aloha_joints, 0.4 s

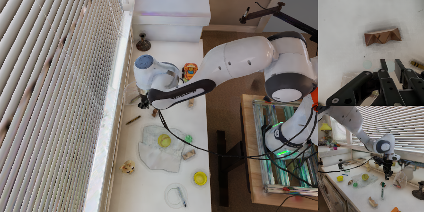R joints -7 35 -2 -95 1 130 18, 677 -103 60, 0 0 -100, 45 89 0, 19. Camera 580 365 989, 4 -45 -89, -100 -9 0
[-0.119, 0.605, -0.041, -1.660, 0.014, 2.274, 0.322, 0.22]

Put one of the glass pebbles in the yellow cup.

[-0.117, 0.598, -0.043, -1.671, 0.011, 2.276, 0.323, 0.00]
